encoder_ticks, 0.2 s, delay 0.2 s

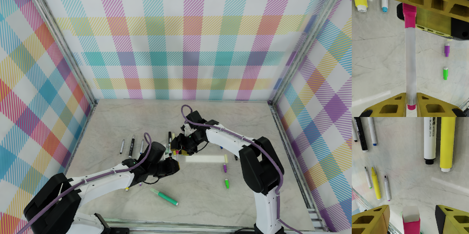R joints 32 119 89 -37 -35 39, 348 26 91, -4 65 -76, -1 -76 -65, 43. L joints -41 84 42 -6 14 -54, 257 27 102, 33 -62 -71, 1 -75 66, 9. Camera -80 4 868, 63 3 -77, 3 -100 -2
2417,3402,3056,1627,1649,2491,43,1578,2999,2531,1984,2206,1430,9

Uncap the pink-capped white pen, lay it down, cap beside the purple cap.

2417,3403,3057,1627,1651,2491,0,1578,2999,2531,1984,2207,1431,0
